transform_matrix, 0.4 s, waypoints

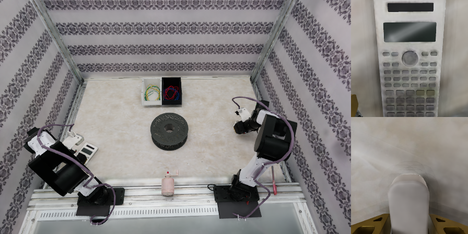R 332 -390 31, 35 16 -92, 36 -93 -3, 29. L 168 445 71, 19 -11 -98, -45 -89 1, 92. Camera -193 -11 916, 57 -3 -82, -3 -100 1
right matrix: 0.866 0.355 0.352 0.332 0.316 -0.934 0.165 -0.390 0.388 -0.031 -0.921 0.031; gripper: 0.029
left matrix: 0.873 -0.448 0.192 0.168 -0.436 -0.894 -0.105 0.445 0.218 0.009 -0.976 0.071; gripper: 0.092

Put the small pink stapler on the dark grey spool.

right matrix: 0.888 0.251 0.384 0.328 0.225 -0.968 0.112 -0.316 0.400 -0.013 -0.916 0.105; gripper: 0.017
left matrix: 0.875 -0.446 0.189 0.179 -0.434 -0.895 -0.103 0.442 0.215 0.008 -0.977 0.023; gripper: 0.093
